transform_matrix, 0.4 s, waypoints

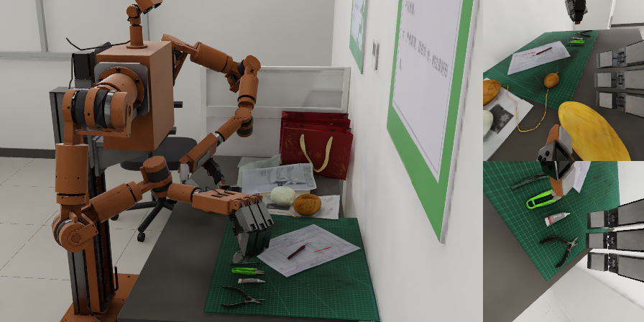R 383 -377 105, 0 -1 -100, -14 99 -1, 54, tips -134 -49 134, -154 -111 132, -132 -141 130, -108 -166 117. L 241 72 76, 79 -15 -59, -13 -99 8, 76, tips -131 53 134, -169 139 128, -143 166 126, -118 191 115. Camera 517 -1776 866, -10 93 -34, 99 10 0
right matrix: -0.990 -0.143 0.002 0.383 -0.143 0.990 -0.014 -0.377 0.000 -0.014 -1.000 0.105; gripper: 0.054; thumb: -0.134 -0.049 0.134; index: -0.154 -0.111 0.132; middle: -0.132 -0.141 0.130; ring: -0.108 -0.166 0.117
left matrix: 0.594 -0.132 0.793 0.241 -0.013 -0.988 -0.154 0.072 0.804 0.081 -0.589 0.076; gripper: 0.076; thumb: -0.131 0.053 0.134; index: -0.169 0.139 0.128; middle: -0.143 0.166 0.126; ring: -0.118 0.191 0.115

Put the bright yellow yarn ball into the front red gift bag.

right matrix: -0.990 -0.143 0.003 0.383 -0.143 0.990 -0.014 -0.377 -0.001 -0.014 -1.000 0.105; gripper: 0.053; thumb: -0.134 -0.049 0.135; index: -0.153 -0.111 0.132; middle: -0.132 -0.140 0.130; ring: -0.107 -0.165 0.117
left matrix: 0.318 -0.410 0.855 0.193 0.116 -0.878 -0.464 0.094 0.941 0.247 -0.231 0.071; gripper: 0.075; thumb: -0.131 0.054 0.134; middle: -0.144 0.166 0.126
